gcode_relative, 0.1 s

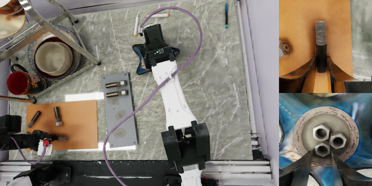R 513 -159 30, 39 20 -90, 45 -90 0, 40. L 157 305 21, -7 -50 -86, -100 7 4, 21. Camera 304 -194 707, 10 15 -98, 3 -99 -14

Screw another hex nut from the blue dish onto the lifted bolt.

T1 G91 G1 X0.1 Y-0.2 Z-2.1 A0.0 B0.0 C0.0 S38.9
T2 G91 G1 X0.0 Y0.0 Z0.0 A0.0 B0.0 C0.0 S0.0
